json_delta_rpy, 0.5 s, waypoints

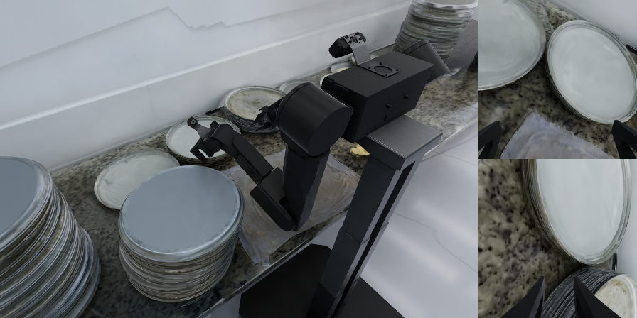R 517 -79 122, 54 46 -71, 75 12 65, 26. L 438 235 219, 76 1 -65, 31 -89 35, 99. Camera -329 640 892, 61 -45 -66, -59 -80 0

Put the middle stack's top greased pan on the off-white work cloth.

{"right": {"position": {"x": 29.7, "y": 49.7, "z": -33.2}, "rotation": {"roll": -18.8, "pitch": 4.1, "yaw": 21.7}, "grip": 0.27}}
